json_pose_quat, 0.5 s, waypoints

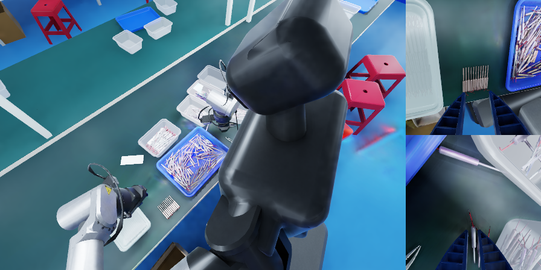R 217 -313 20, 3 -25 -97, 48 -85 24, 13. L 335 213 151, -6 -32 -94, -20 -92 33, 29. Camera 62 257 917, 22 -45 -86, -90 -44 0
{"right": {"position": [0.217, -0.313, 0.020], "rotation": [0.127, 0.961, 0.247, -0.016], "gripper": 0.013}, "left": {"position": [0.335, 0.213, 0.151], "rotation": [0.166, 0.981, -0.102, -0.015], "gripper": 0.029}}

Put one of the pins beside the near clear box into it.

{"right": {"position": [0.217, -0.315, 0.014], "rotation": [0.128, 0.961, 0.246, -0.016], "gripper": 0.012}, "left": {"gripper": 0.030}}
